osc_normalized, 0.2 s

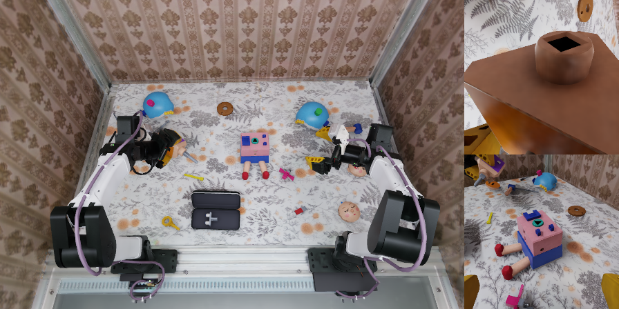R 307 -228 184, 43 86 -28, 89 -45 1, 92. L 329 219 151, 49 -51 -71, 48 -52 71, 62. Camera -154 6 958, 49 2 -87, 0 -100 -3

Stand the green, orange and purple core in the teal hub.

[0.000, 0.000, 0.000, 0.000, 0.000, 0.000, -0.97, 0.056, -0.104, 0.050, 0.048, -0.123, -0.181, 0.56]
